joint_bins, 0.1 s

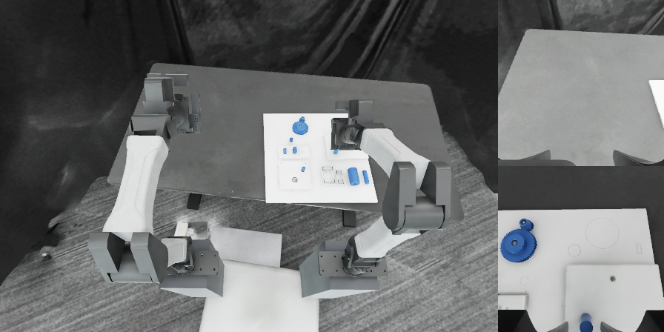R joints 1 94 59 -21 0 0, 375 -245 63, 57 1 -82, 1 -100 0, 37. L joints 0 73 72 -41 0 1, 342 248 229, 75 -1 -66, -2 -100 -1, 74. Camera -131 50 871, 47 1 -88, 1 -100 -1

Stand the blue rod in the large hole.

128 129 128 128 128 128 130 128 128 128 128 128 128 255
